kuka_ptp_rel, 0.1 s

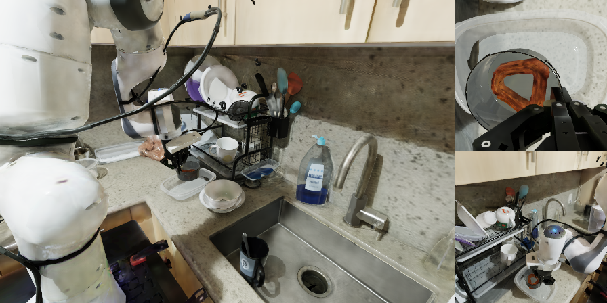R joints 10 15 26 -137 -29 154 -31, 417 312 99, 15 -2 -99, -99 -2 -14, 3. Camera 8 -404 562, 63 66 -41, 73 -69 2

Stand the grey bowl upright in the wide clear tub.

PTP_REL {A1 0.11, A2 -0.03, A3 -0.07, A4 -0.02, A5 -0.05, A6 0.02, A7 0.12}
GRIP(0.1)
